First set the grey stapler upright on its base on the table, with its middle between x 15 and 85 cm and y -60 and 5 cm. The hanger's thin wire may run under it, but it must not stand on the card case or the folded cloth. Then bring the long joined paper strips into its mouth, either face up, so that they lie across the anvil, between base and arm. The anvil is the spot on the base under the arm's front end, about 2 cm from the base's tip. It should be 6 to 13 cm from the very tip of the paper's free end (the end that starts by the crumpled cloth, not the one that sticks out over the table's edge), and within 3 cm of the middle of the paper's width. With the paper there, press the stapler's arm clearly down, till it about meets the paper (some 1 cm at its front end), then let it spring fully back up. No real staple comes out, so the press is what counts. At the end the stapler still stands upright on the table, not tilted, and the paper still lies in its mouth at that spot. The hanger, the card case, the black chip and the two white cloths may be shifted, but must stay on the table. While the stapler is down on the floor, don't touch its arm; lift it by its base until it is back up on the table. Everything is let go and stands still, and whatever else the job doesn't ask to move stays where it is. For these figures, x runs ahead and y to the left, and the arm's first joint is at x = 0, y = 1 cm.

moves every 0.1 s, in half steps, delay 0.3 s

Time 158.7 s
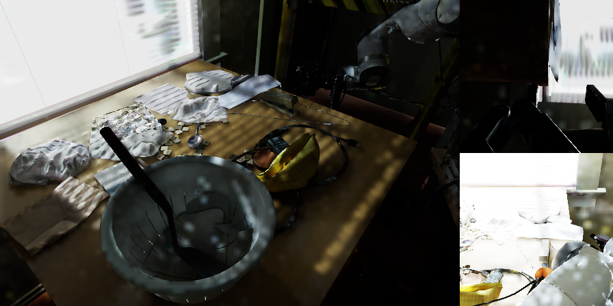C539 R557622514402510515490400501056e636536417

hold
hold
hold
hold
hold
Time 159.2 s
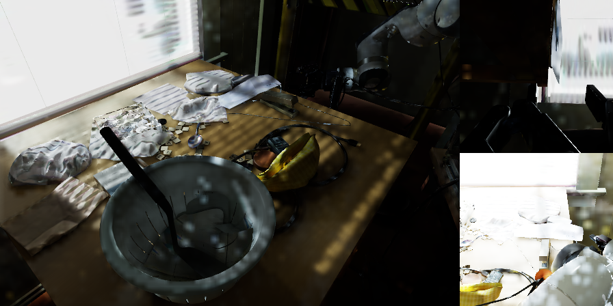C539 R556623514401508515492400501056e636538417

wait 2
R479502500
R457504499
R438506498
R425512501
R420518505
R421522509499502493500
R447518511499502493484
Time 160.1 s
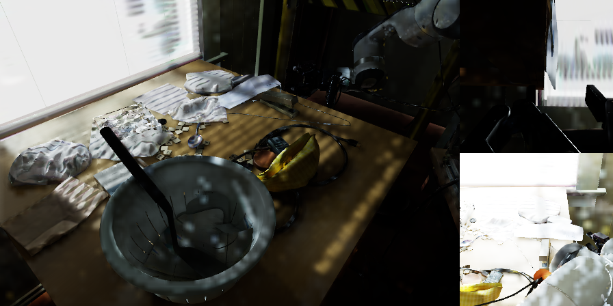C539 R550622513401506514494400501056e634539416

R469514513499504493484
R490512513498504494460
R500510516499504496460
R500510513499504496460
R502512512499504496467
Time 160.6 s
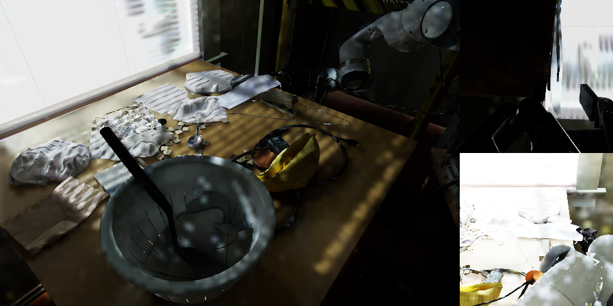C539 R540622513401507512493400501040e629543415

R501512510498504494476
R499510508499504496486
R498506504499502496495
R497506503
R496504501
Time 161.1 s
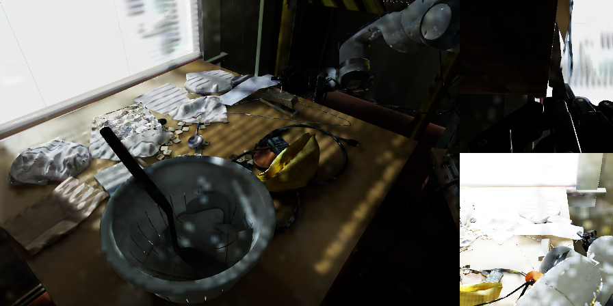C539 R540623514401507514493400501003e629543415

R497502500
hold
hold
hold
hold
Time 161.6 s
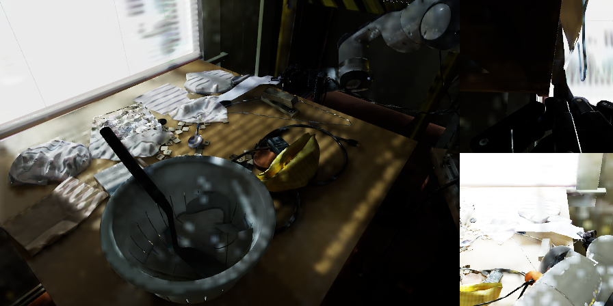C539 R540624514401509515491400502003e629543415

R492500509
R484500521
R480498530498500501498
R479500534
R499482527493498511498
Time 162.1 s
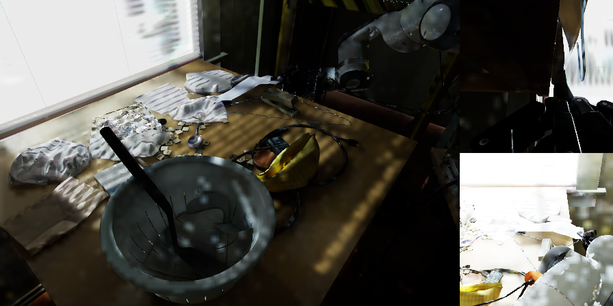C539 R539623516402509515492400502003e628545414

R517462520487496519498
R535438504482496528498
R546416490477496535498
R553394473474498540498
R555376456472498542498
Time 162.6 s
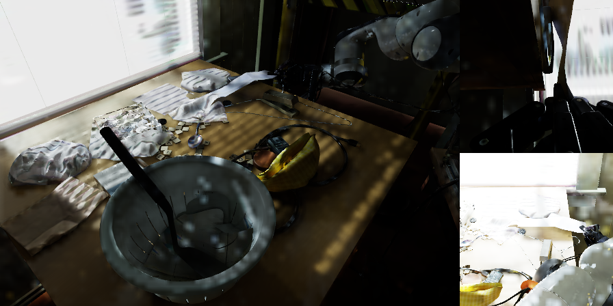C539 R538619521401504516497400509003e628551413

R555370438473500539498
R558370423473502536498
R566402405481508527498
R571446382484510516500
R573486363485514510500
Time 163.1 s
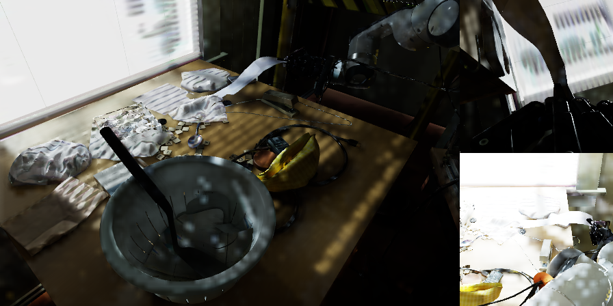C539 R547600521403483519521405523000e636540416

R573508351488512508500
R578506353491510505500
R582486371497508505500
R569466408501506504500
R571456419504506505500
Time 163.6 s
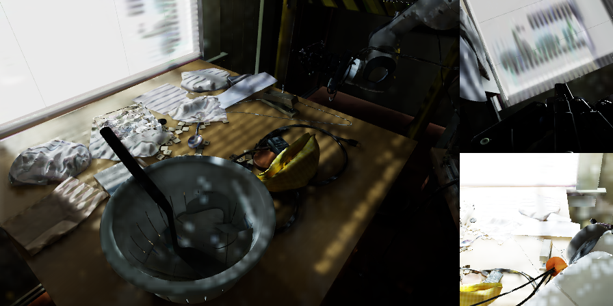C539 R557596510406479526528408527000e645521417

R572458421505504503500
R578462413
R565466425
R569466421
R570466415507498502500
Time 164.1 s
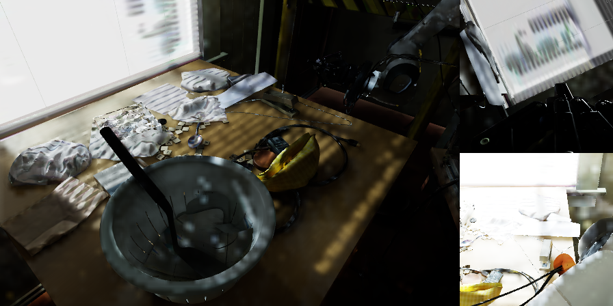C539 R570598496407479531530409529000e654511415

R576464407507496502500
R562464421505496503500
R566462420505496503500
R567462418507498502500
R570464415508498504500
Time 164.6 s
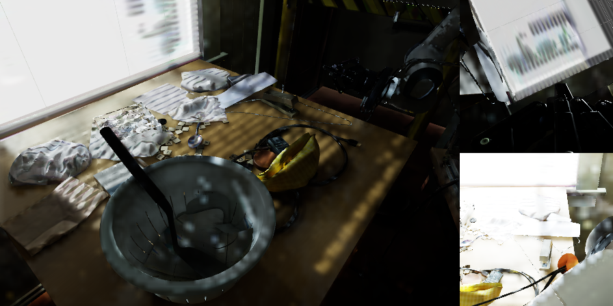C539 R580598487407480532530409529000e658506413

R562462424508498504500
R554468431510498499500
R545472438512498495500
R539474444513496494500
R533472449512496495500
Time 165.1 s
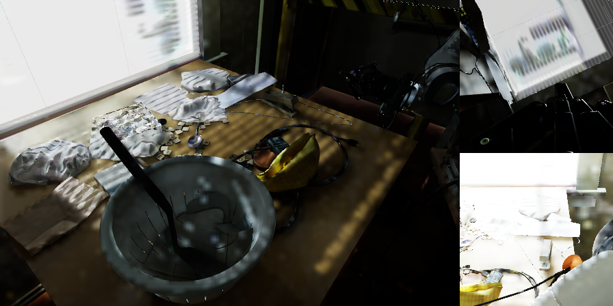C539 R591599477407480531529409529000e663502411

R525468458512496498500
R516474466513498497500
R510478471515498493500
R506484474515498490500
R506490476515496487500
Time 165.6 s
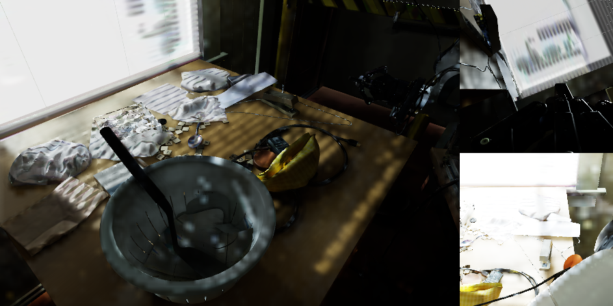C539 R596600472406485530524406526000e664499410

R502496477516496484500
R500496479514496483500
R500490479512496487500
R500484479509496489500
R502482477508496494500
